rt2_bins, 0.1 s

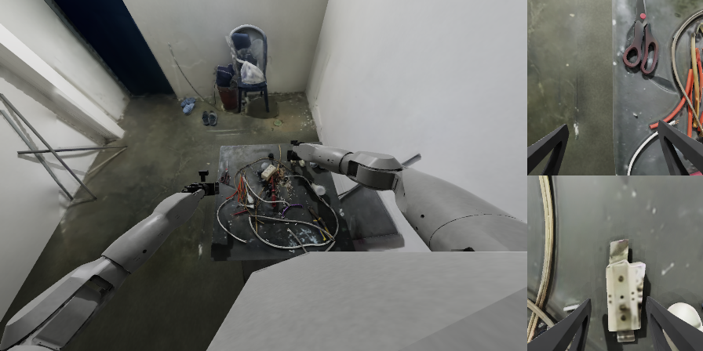R 693 -334 30, 33 -7 -94, -23 -97 -1, 54. L 587 246 125, 47 -10 -88, -23 -97 -2, 89. Base. Head -17 63. Camera 176 40 923, 44 -13 -89, -29 -96 0

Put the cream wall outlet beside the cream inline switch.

0 126 129 136 129 128 128 99 128 128 128 128 128 128 0 128 128 128 128 128
